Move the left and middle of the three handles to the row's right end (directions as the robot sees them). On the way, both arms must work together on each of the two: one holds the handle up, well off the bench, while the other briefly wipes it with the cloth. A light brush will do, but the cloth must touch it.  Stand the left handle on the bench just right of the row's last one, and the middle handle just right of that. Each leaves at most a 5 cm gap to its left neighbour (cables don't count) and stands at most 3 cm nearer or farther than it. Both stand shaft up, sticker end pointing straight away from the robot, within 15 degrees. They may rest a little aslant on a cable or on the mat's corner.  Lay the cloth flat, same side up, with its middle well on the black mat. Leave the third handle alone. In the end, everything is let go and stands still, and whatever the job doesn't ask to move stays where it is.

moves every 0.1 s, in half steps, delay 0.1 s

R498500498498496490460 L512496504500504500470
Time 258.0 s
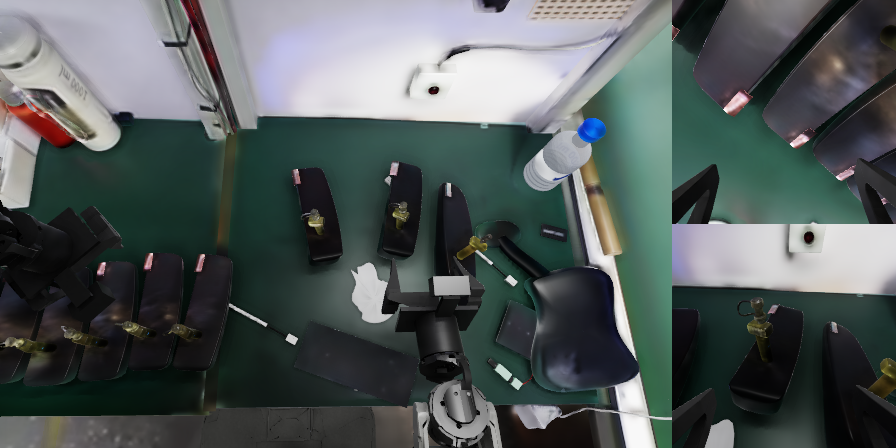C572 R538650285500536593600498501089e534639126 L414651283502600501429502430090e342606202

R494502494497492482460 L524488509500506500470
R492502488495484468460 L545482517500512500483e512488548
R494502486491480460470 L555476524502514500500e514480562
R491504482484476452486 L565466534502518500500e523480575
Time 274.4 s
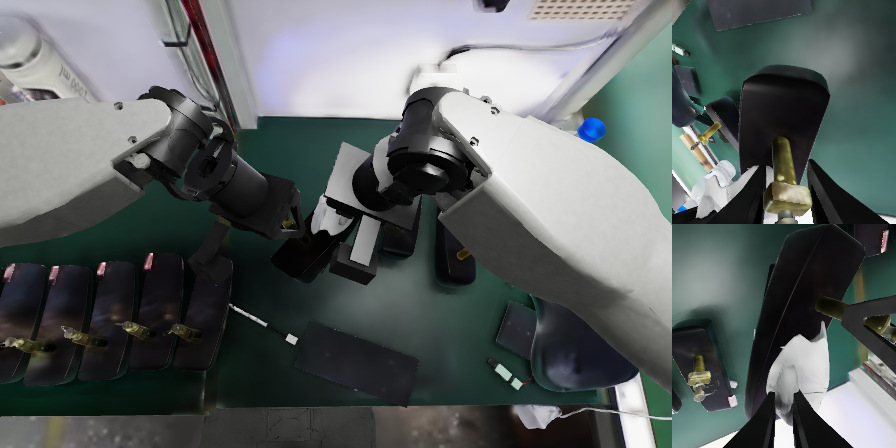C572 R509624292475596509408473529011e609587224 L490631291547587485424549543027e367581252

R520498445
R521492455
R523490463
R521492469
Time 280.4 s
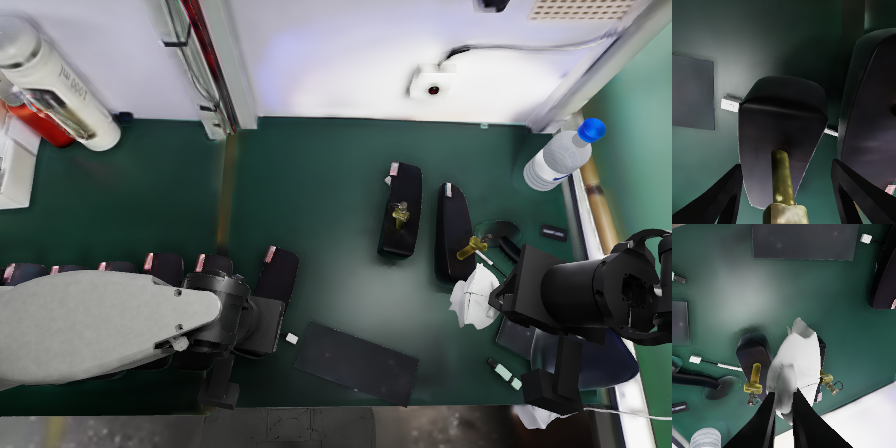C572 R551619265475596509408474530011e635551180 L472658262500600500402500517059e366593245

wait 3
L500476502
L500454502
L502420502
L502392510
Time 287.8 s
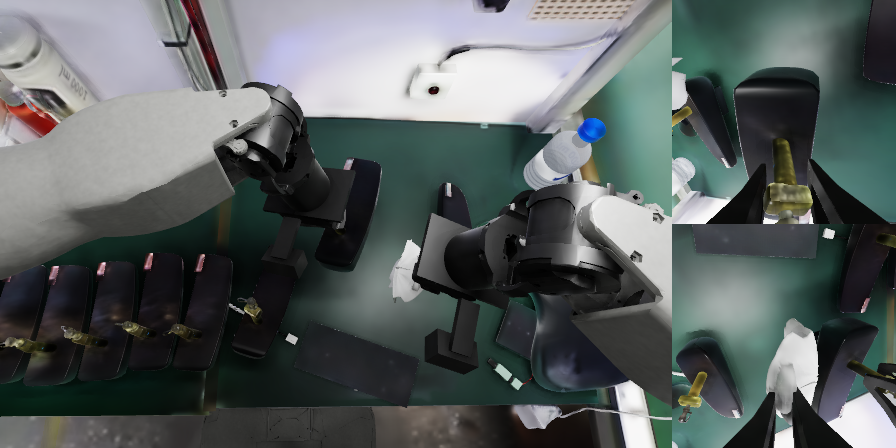C572 R529622274475597508408474529010e626571202 L502635295534594489410535526027e383586258

R441504532 L433474480493504474490
R441500524e462548547 L438482492495500482490
R470500513e479530523 L466490497498498490490
R490500506 L494488494
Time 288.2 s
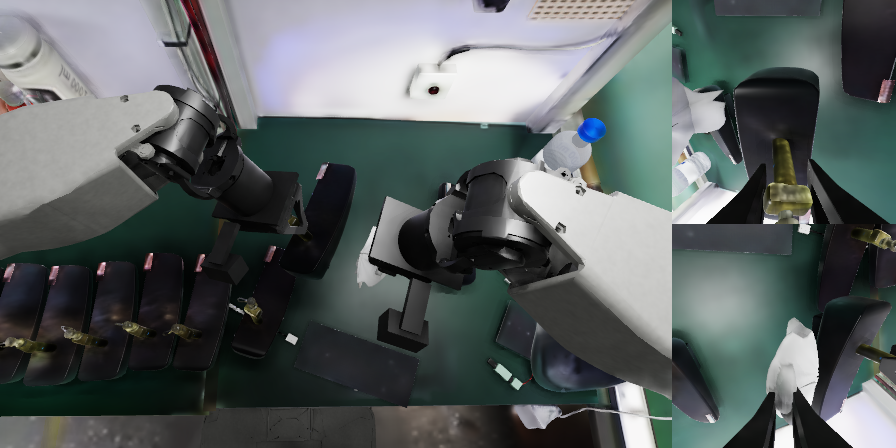C572 R518622280474596509408473528010e620579211 L489633292545588485416547526027e369587251

L510484496e498488506
L512482498e500486508
L506484504
L506480506
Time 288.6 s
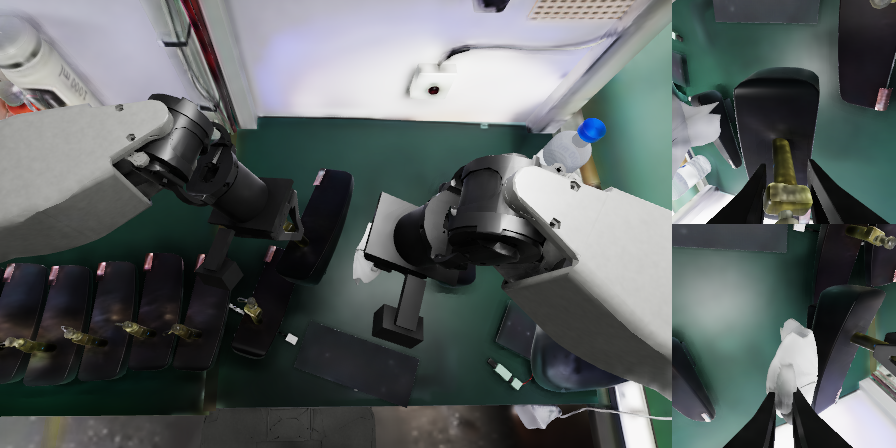C572 R518622280474596508408473529010e619581212 L489633290546587484417549526027e367586250

L504486502
L502494500
hold
hold
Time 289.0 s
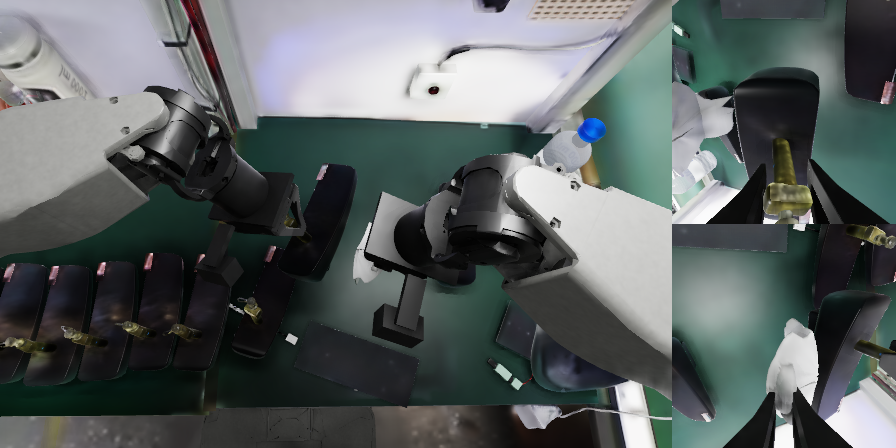C572 R518622280474596508408473529010e619581212 L490631291547587485417550527027e368585250

hold
hold
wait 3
R486502512
R475506527
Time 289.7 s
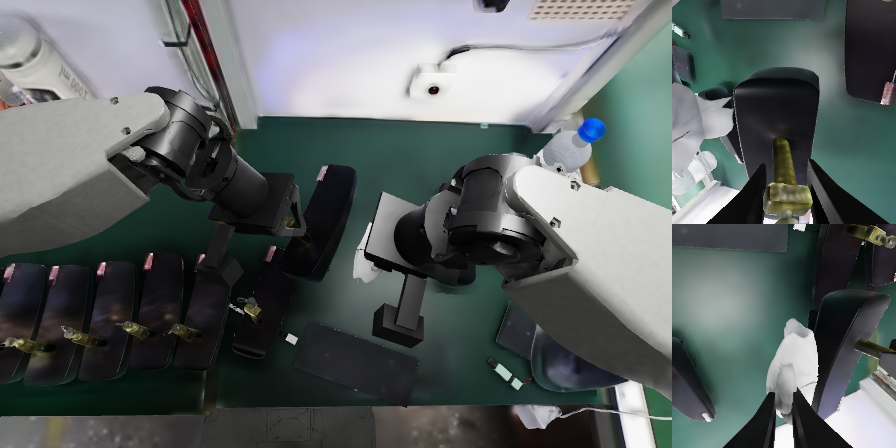C572 R519623281475596508408474530010e618582214 L490631291547587485417550527027e367585250

R455508546
R442504556
R457500543
R474500551
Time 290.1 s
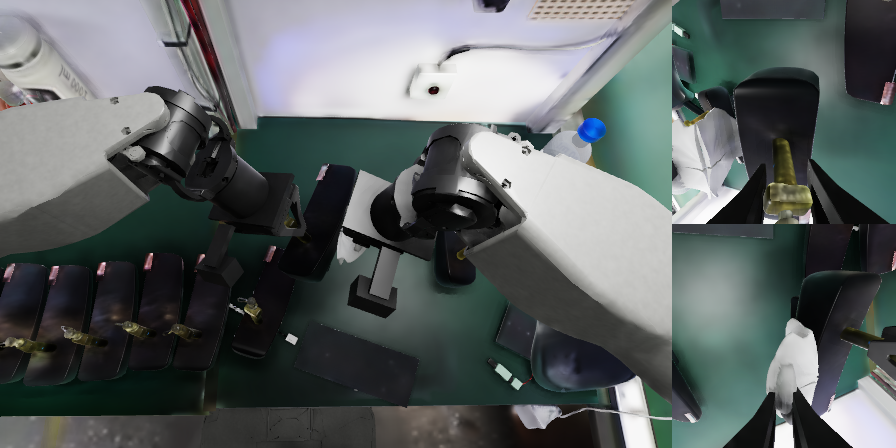C572 R512625288475596508408474530010e612586220 L490631291547587485417550527027e367585250

R488502564
R494500558
R498496558e483490531
R510498560e487486528
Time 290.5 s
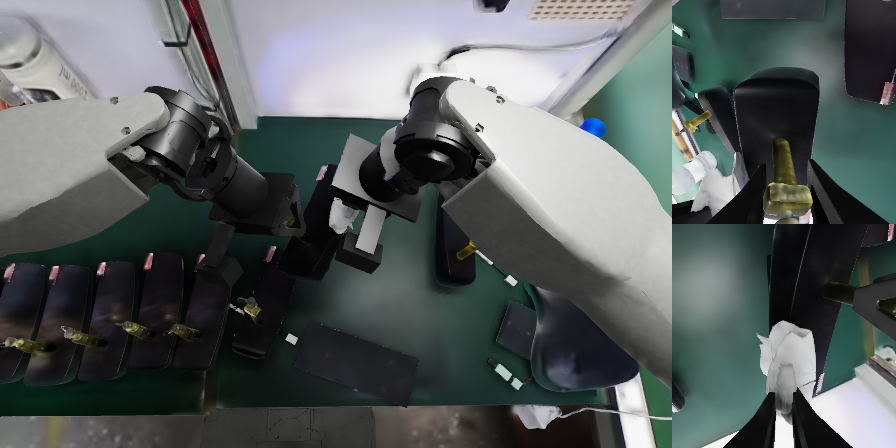C572 R510626299475597508408474531010e607588227 L490631291547587485417550527027e367585250

R516494557
R514490554
R510494550
R494496508
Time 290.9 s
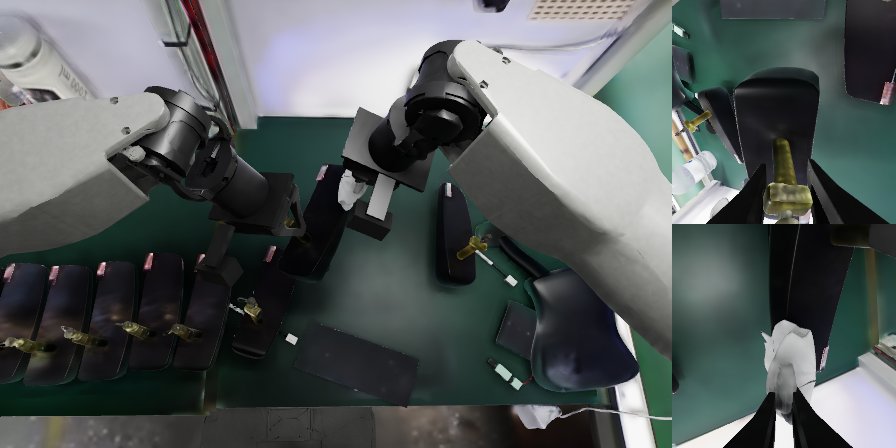C572 R514626310476597508408474530010e605586230 L490631291547587485417550527027e367585250

R481494467
R472494433
R475498425
R482500437
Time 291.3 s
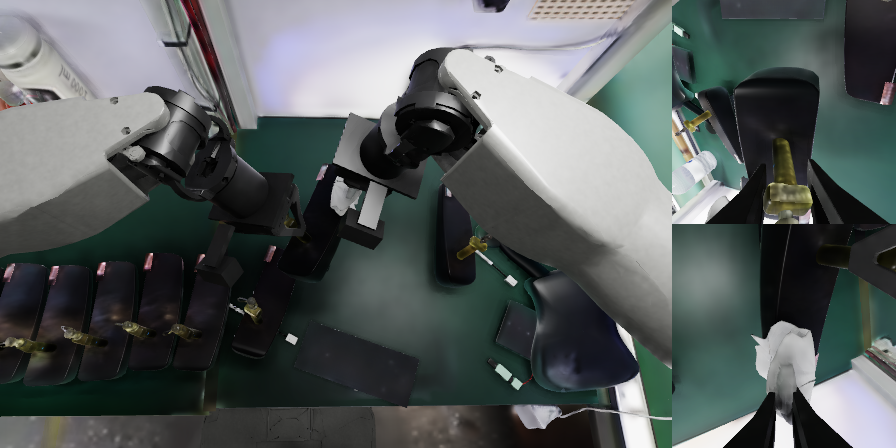C572 R510625302475596509408474530010e606586228 L490631291547587485417550527027e367585250

R494498436
R502494430e535480467
R510496436e535476467
R520490447
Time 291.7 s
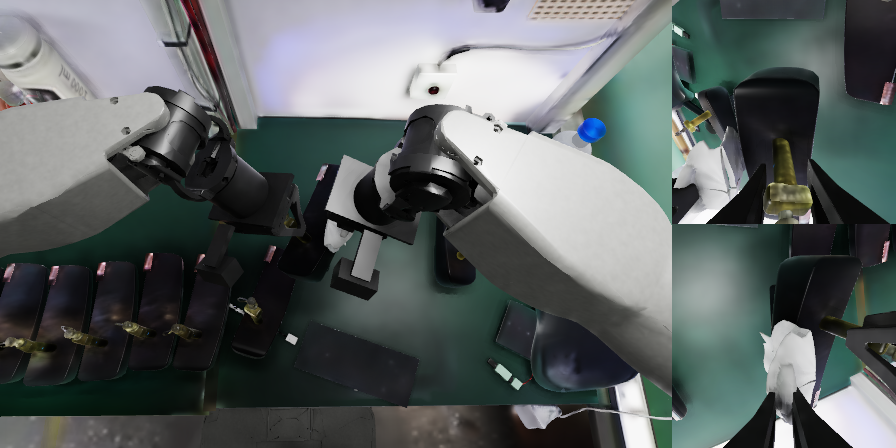C572 R510626288476597507408475529010e611584223 L490631291547587485417550527027e367585250

R521482459
R521486465
R519492469
R513494476
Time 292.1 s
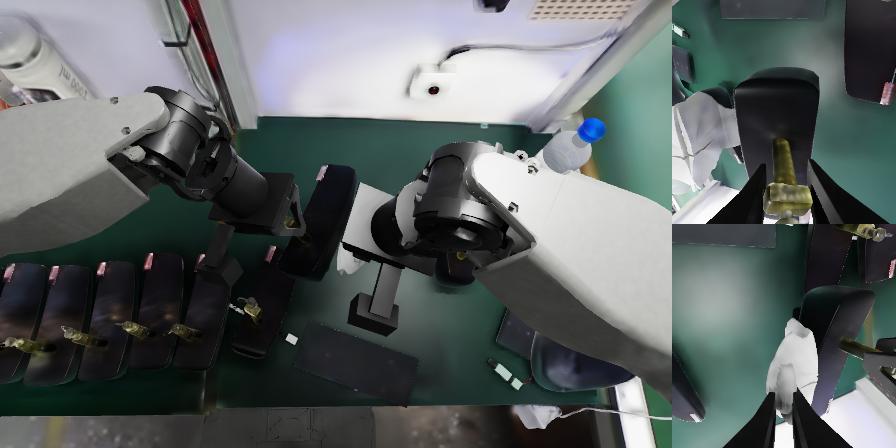C572 R514623282476597508408474529010e617580217 L490631291547587485417550527027e367585250

R513480478
R515470475
R511478484
R506492494
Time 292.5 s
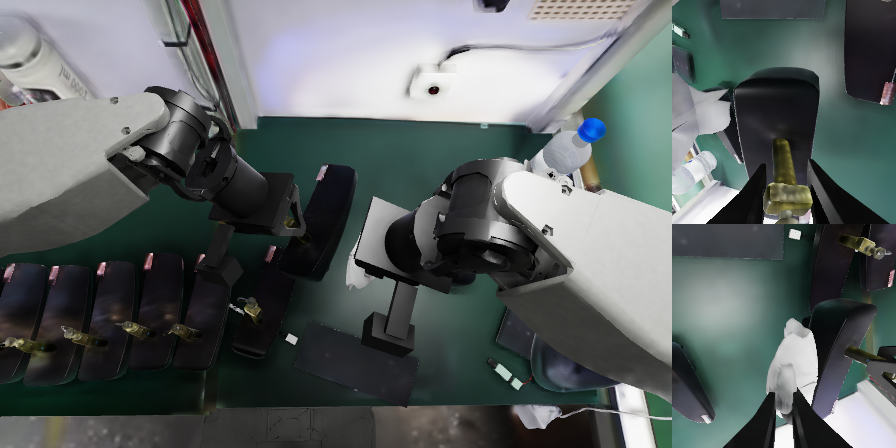C572 R516620278475597508408474530010e619578214 L490631291547587485417550527027e367585250

hold
R496496500
R496498500
hold
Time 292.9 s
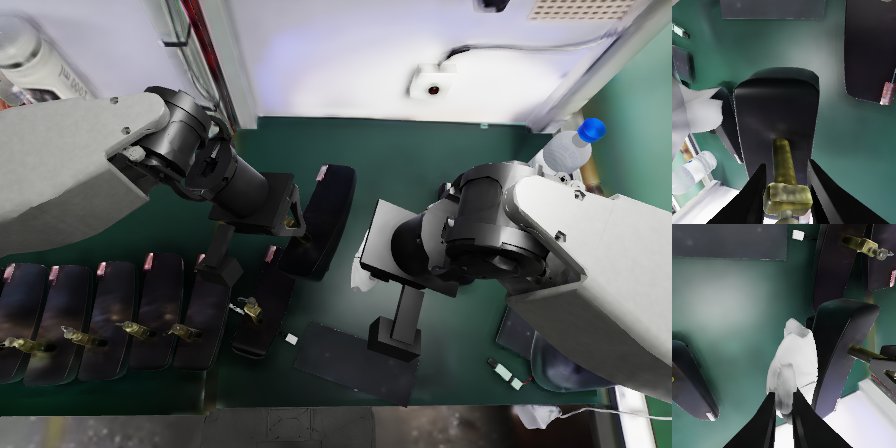C572 R517619277475597508408474530010e620577213 L490631291547587485417550527027e367585250

hold
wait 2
R492514486
R481530475500500498500
R473544461500500496500
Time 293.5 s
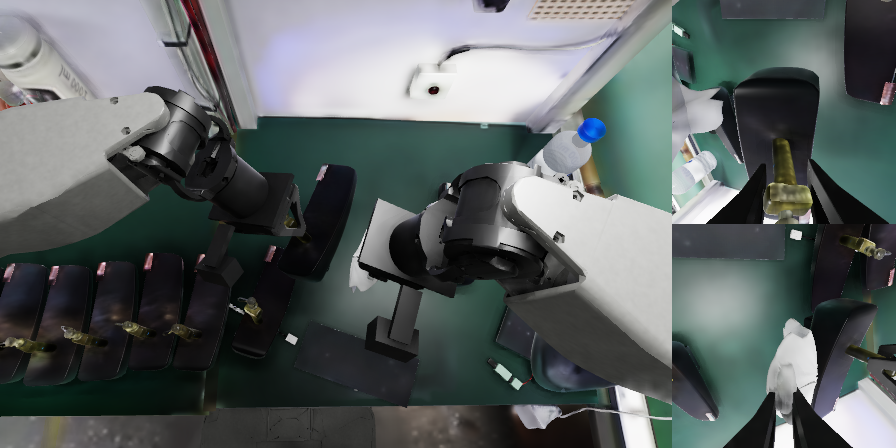C572 R516620276476597509408474530010e620578213 L490631291547587485417550527027e367585251

R464556451496500496500 Le498482508
R466550453496498496500 Le498478510
R467550457498498496500 L498492506
R467552457500500496500 L500494506
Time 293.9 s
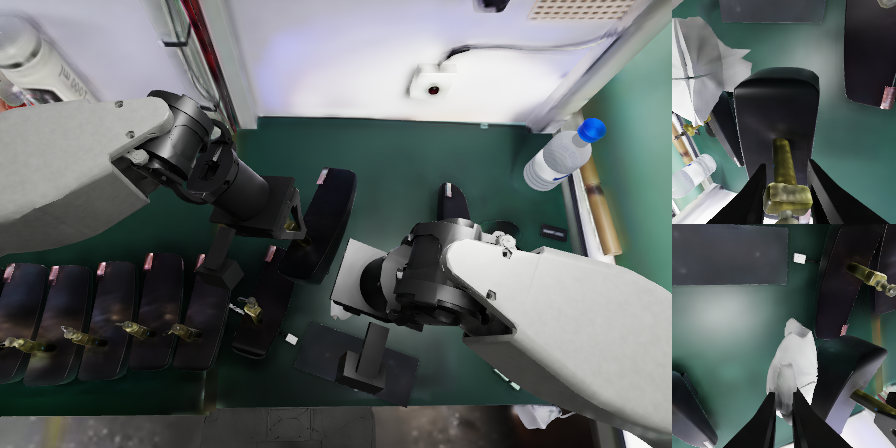C572 R510629269478597508408477531010e617583214 L490632290547587484418550527027e367583251

R466556451498500496500
R477538463 L500508494
R479540469498500498500 L500504496e498478508
R479552471500502496500 Le498476510
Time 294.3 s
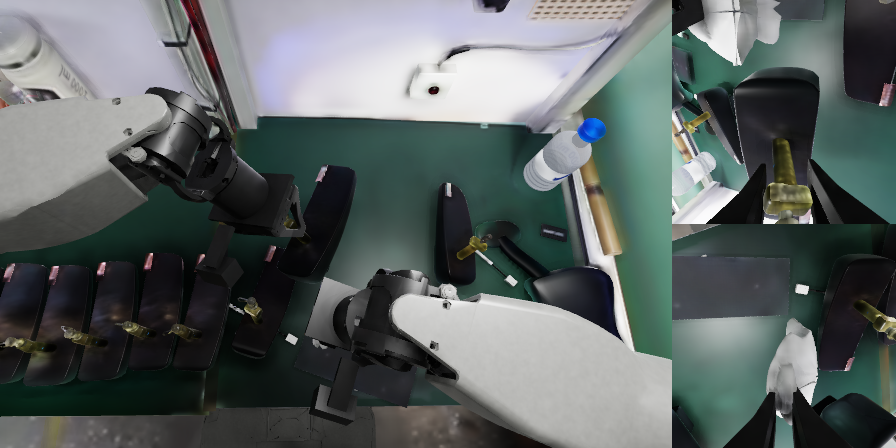C572 R504639261481598507407479531010e614590214 L490632290547587484417550526027e367582252

R473562465498502494500 L498492506
R477548465 L500492506
R481546477 L500504496
R488558486 L500510494
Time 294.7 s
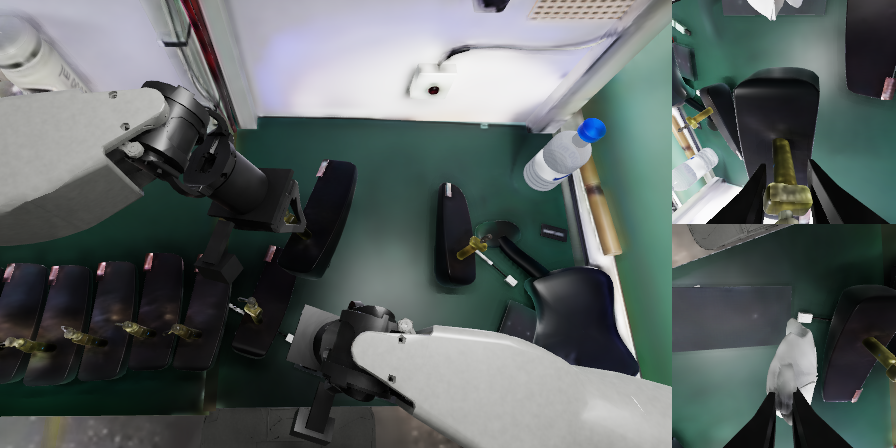C572 R499648254483598506407482531010e610596213 L490631291547587485417550527027e367580253

R490566486 L500504496e498480508
R491566478 Le498476510
R492558488 L498492506
R514540492 L502492506
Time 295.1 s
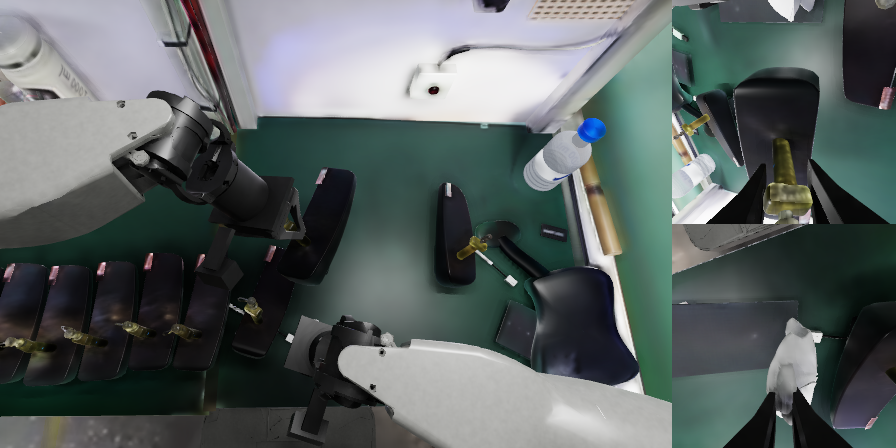C572 R498659252483598506407482532010e610599211 L490632291547587484417550527027e366578253

R532522489 L500504498
R555518480 L501516474500496512490
R573520476 L505518458503488522490e510484514
R581524471 L512512444503486526490
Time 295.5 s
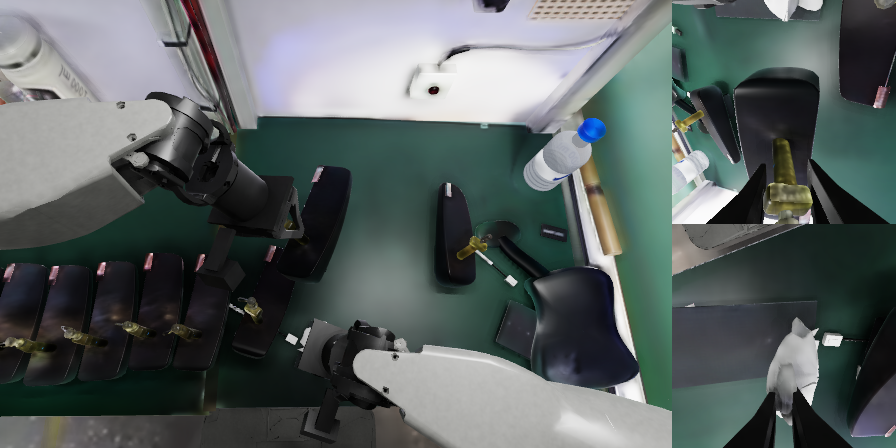C572 R506664251482598507408481533010e614595205 L488634288540591488412542522027e367577254

R581522469 L522506439505488524490
R559516476 L517504457505492518490
R557520478e528472453 L512510454505492520490e530520511
R559526478e528470451 L510514450505486526490e538528511
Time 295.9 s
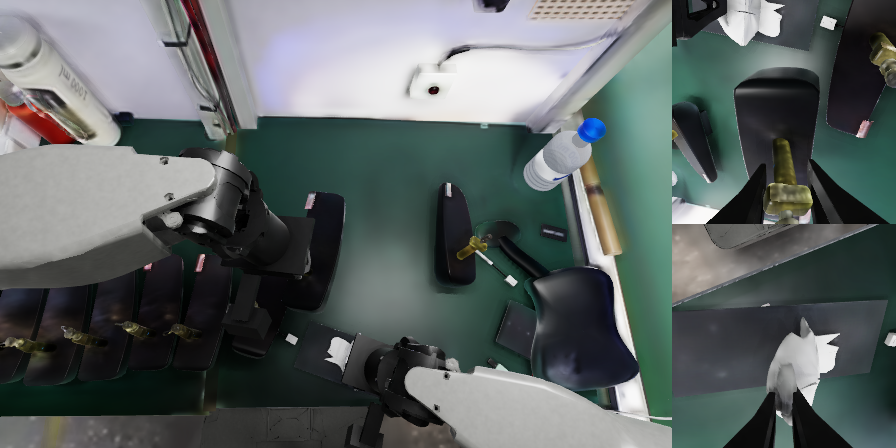C572 R518668247483598507407482533010e622588196 L491635278527596493405528514027e372576257

R549528474 L511516456503490520490
R553540474 L518522441501492520490
R545548482 L510528438503486530490
R536546487 L508542442505486528490e556534510
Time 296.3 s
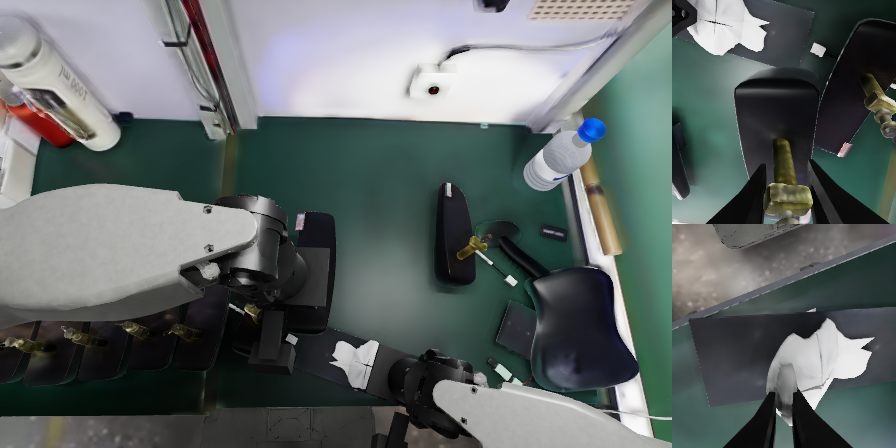C572 R526673244482598508407480533010e625584190 L491640269508600497400508503027e379581259

R528538485 L518550449505494518490e548542502
R518522491 L511548464502496512490
R510512496 L499550476500498508490
R508508496 L498546492
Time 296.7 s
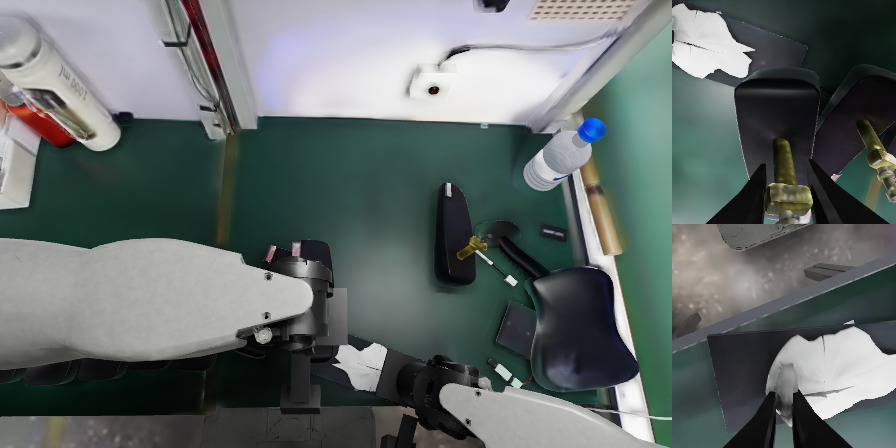C572 R528678242482598507408481533010e626584189 L494647261501600499400501501027e386586260

R508506498 L498538504
R506506498 L496534502e499532484
R508506498 L496530498e499534482
R506506496 L498526492
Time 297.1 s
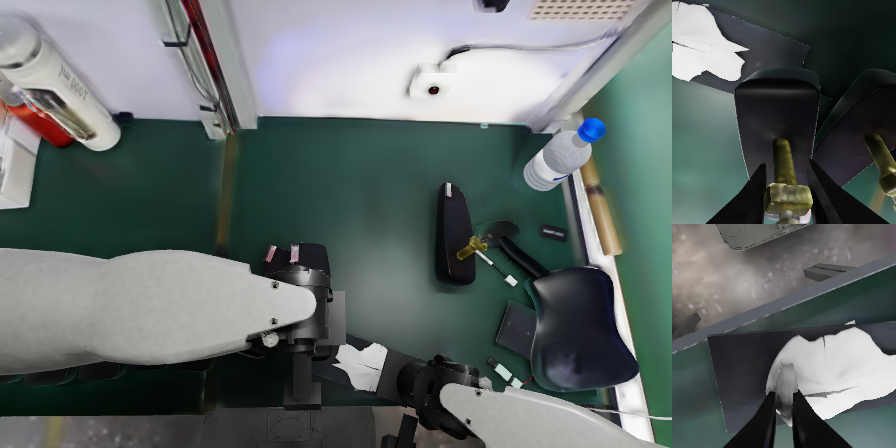C572 R528678242482598507408481533010e626584189 L495653262502600501400502499027e386590258

R506504498 L494524492
R504504498 L496518500
R504502498 L496518500
R504502498 L494522498e500522488
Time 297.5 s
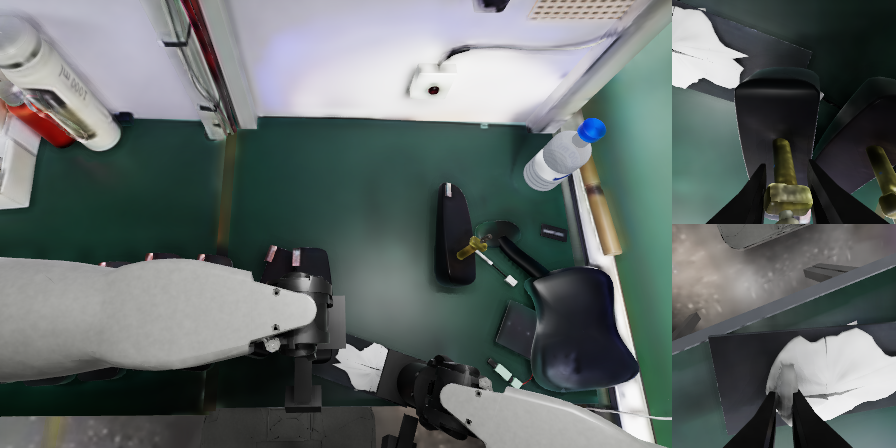C572 R529678242482598507407481533010e626584188 L494656261501600500400501499027e386593256

L494524496e499526484
L494520494
L492514494
L492510498
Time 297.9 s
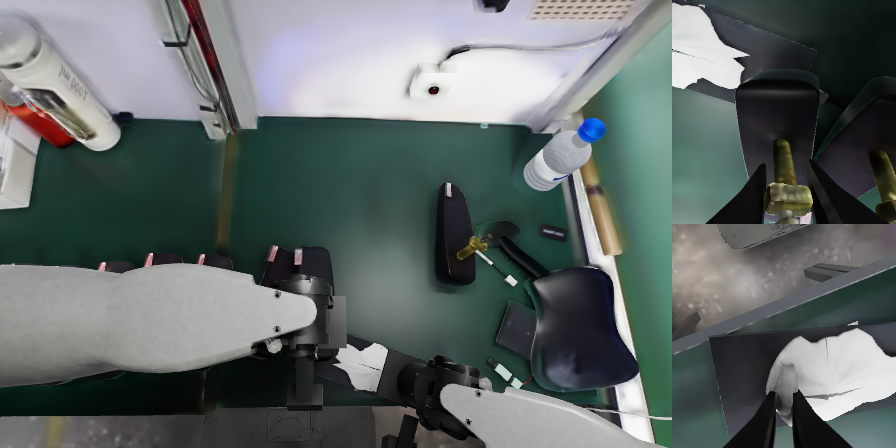C572 R529678242482598507407481533010e626584188 L495658261502600501400502500027e386596255

L494508498
L492508498
L492508498
L494506500
L496504500
L496504500
L496504500
L496504500
L496504500
L496504500
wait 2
R500500500500500500519 L498502500500500502533
R500500500500500500519 L498502498498500502533
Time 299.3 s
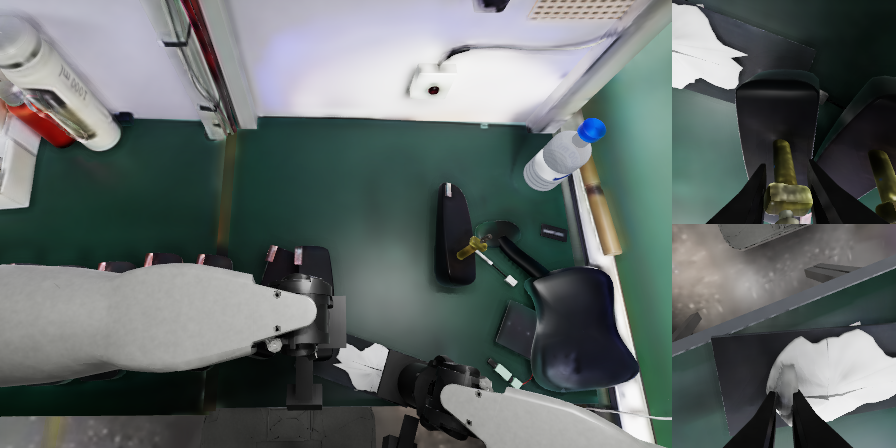C572 R530679241484598506407483533016e626583188 L494658261501600501400501500030e386596254

R494498502502500504513 L500500500500500500529
R488494506 L512490500500500494509
R492494504 L512488500
R494496502 L508494500
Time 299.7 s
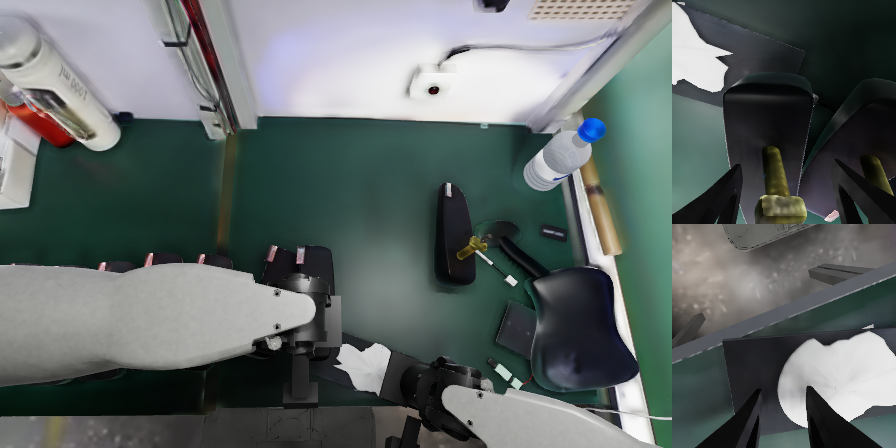C572 R530679241484598506407482533029e626583188 L493659262499600500400499499059e386596254

R496498502 L504498498
R500476502 L504480498
R504456500 L502464498
R512430498 L502438500
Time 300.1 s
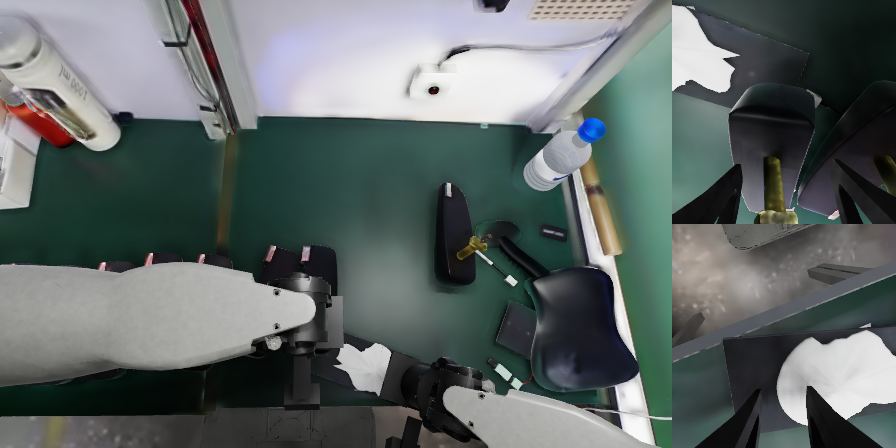C572 R530678241483598507407482533029e627582188 L494658260500600499400500500059e386595255

R518416499 L500418508
R518426499 L498414510
R516442499 L498420508
R508470498 L496448504e499444528
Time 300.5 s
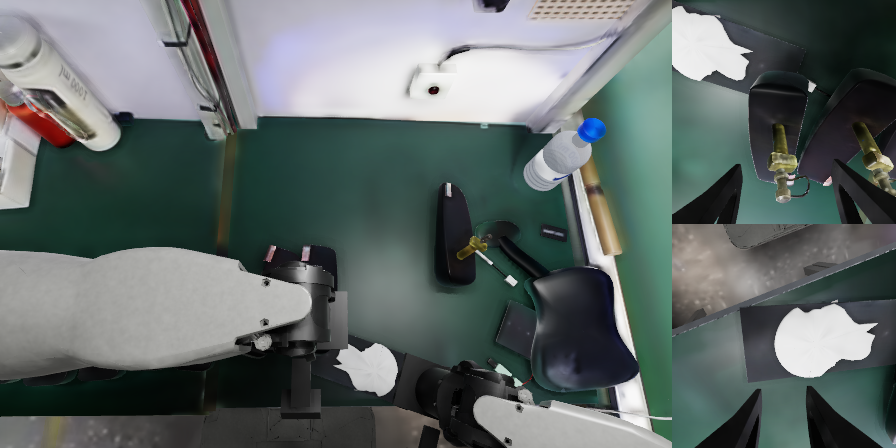C572 R533662241483598508407481533029e630573185 L494641261501600499400501500059e386589258

R504490500 L498472504e499446526
L496480508
L500476510
L500482504
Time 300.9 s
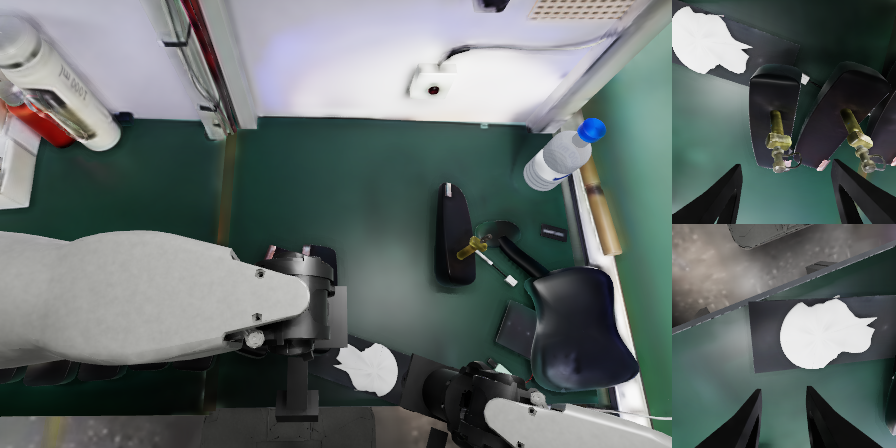C572 R534661241483598507407482533029e631571184 L494636261501600500400501500059e385582262

L500492500e500476510
L498496502e500478510
L498494506
L502494506
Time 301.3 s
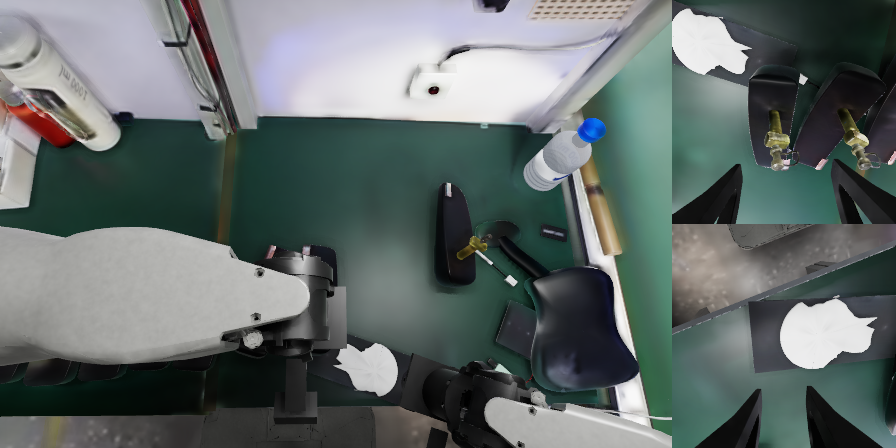C572 R534661241483598507407482533029e631571184 L493636261499600499400499500059e385579262

hold
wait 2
L482504505502512500496
L464510509502524500500
L444516514500532500500
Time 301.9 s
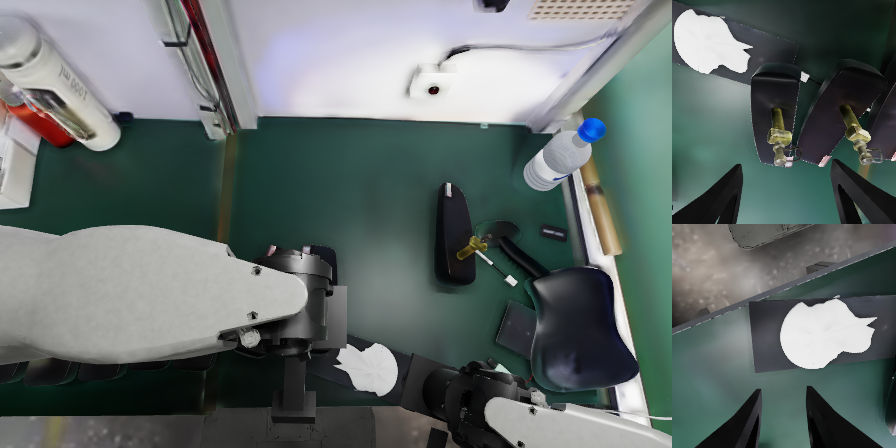C572 R534661241483598507407482533029e631571184 L493636261501600500400501505057e384579262

L439516520500532502500
L459508517500520502500
L468506513502516500500
L474506507502520498500e471508481
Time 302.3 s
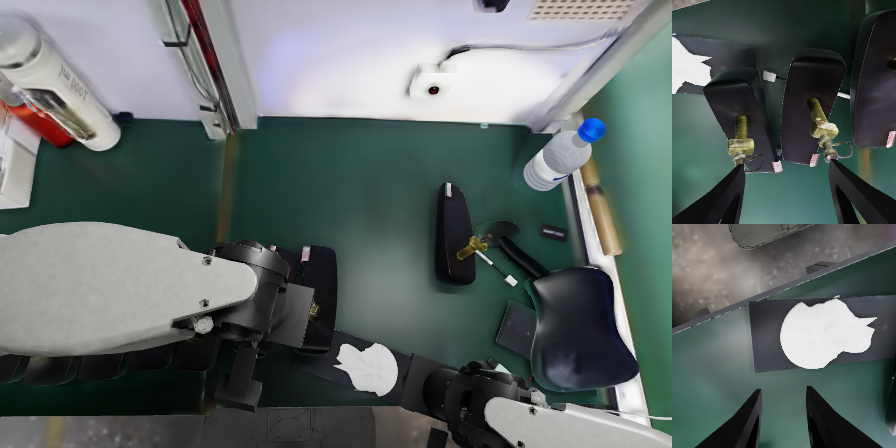C572 R534661241483598507407482533029e631571184 L483639264499600499403500524055e375577259

L470506509500518500500e469512479
L468512507498512500500
L482510503500508500500
L484506503500508500500
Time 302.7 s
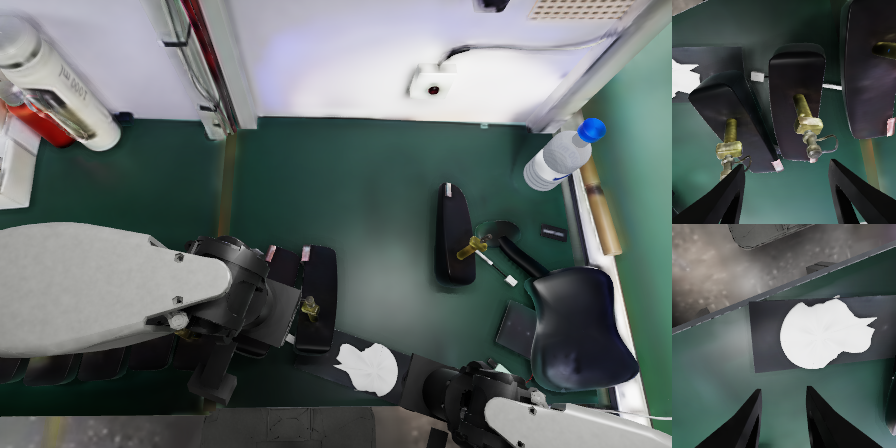C572 R534661241483598507407482533029e631571184 L478639265500600500406500534055e371577256

L486506502500508500500
L486506502500510500500e488512486
L482506505500510502500e486514486
L484508499498508500500
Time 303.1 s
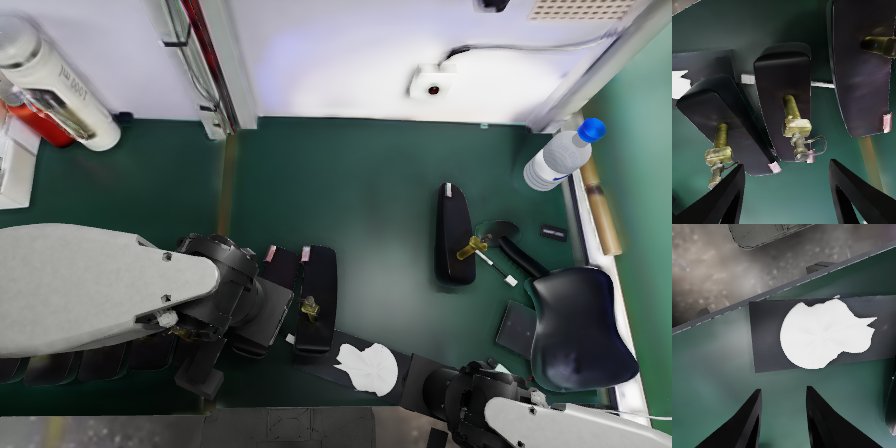C572 R534661241483598507407482533029e631571184 L476640266501600500409501541055e368578254

L486506500500506500500
L492504500
hold
hold
